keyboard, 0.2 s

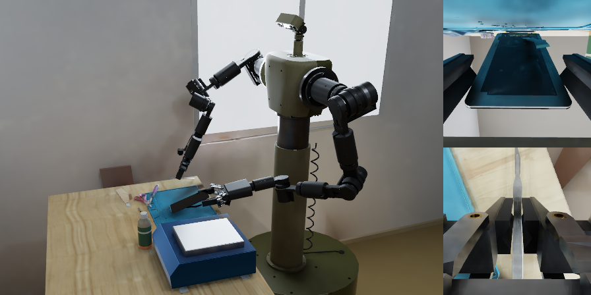R -188 813 1873, -42 91 0, 2 1 100, 8. L -83 807 1623, -97 15 -21, 21 0 -98, 74. Camera 859, 0 34 94, 100 0 0

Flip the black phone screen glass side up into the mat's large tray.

R> f4 x6 L> a2 f7 s2 j1 x6
